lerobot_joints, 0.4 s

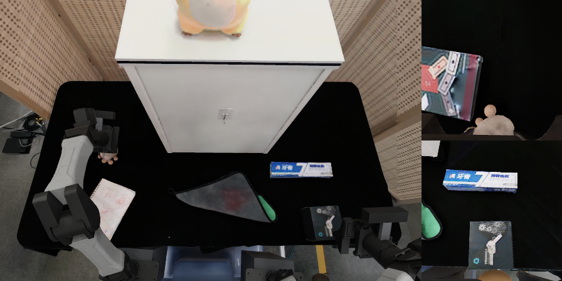R joints -59 73 76 -77 -30 -61, 163 -417 191, 55 7 -83, 11 -99 -1, 74. L joints 19 120 94 -43 2 18, 416 406 33, 34 9 -94, 3 -100 -9, 48. Camera 149 -8 901, 37 1 -93, 7 -100 1
{"right_j1.pos": -58.7, "right_j2.pos": 73.0, "right_j3.pos": 75.6, "right_j4.pos": -77.2, "right_j5.pos": -30.3, "right_j6.pos": -60.8, "right_grip.pos": 100, "left_j1.pos": 19.4, "left_j2.pos": 120.4, "left_j3.pos": 93.6, "left_j4.pos": -43.0, "left_j5.pos": 1.6, "left_j6.pos": 18.4, "left_grip.pos": 64}

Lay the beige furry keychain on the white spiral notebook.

{"right_j1.pos": -58.7, "right_j2.pos": 73.0, "right_j3.pos": 75.6, "right_j4.pos": -77.2, "right_j5.pos": -30.3, "right_j6.pos": -60.8, "right_grip.pos": 100, "left_j1.pos": 19.5, "left_j2.pos": 118.6, "left_j3.pos": 98.1, "left_j4.pos": -49.5, "left_j5.pos": 1.6, "left_j6.pos": 18.4, "left_grip.pos": 4}
